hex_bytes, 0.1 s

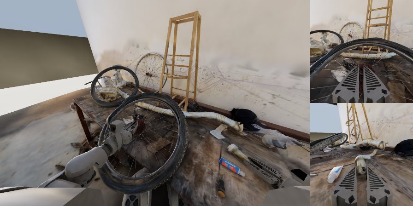R 544 542 262, -37 22 90, 93 7 36, 37. L -133 413 437, 30 26 92, 95 1 -31, 12. Base. Camera 578, 0 50 86, 100 0 0

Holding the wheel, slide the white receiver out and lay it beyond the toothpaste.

7EC808801800800800C7C800800800800800800FFF800800800
